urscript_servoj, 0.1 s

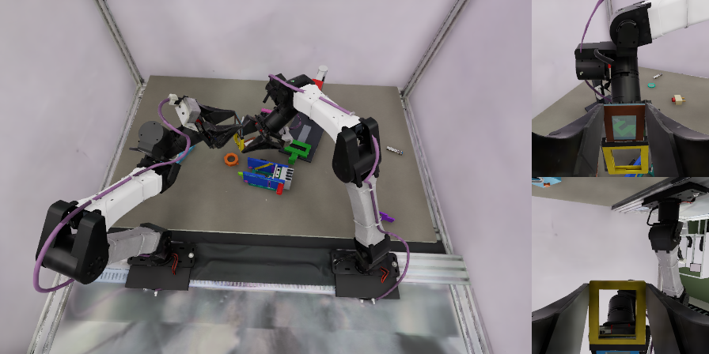R joints 34 128 119 -74 -49 98, 299 76 194, -37 67 -64, -88 -48 0, 56. L joints -17 63 30 53 42 -10, 286 93 312, 46 -85 25, -87 -49 -6, 43. Camera -192 -1 869, 49 1 -87, 4 -100 2
servoj([0.5959, 2.2332, 2.0722, -1.2920, -0.8488, 1.7119]) # right
rq_move(93) # right
servoj([-0.3048, 1.1056, 0.5291, 0.9285, 0.7403, -0.1707]) # left
rq_move(129) # left

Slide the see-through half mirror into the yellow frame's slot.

servoj([0.5959, 2.2281, 2.0584, -1.2701, -0.8298, 1.6953]) # right
rq_move(131) # right
servoj([-0.3099, 1.1066, 0.5407, 0.8883, 0.7257, -0.1780]) # left
rq_move(167) # left
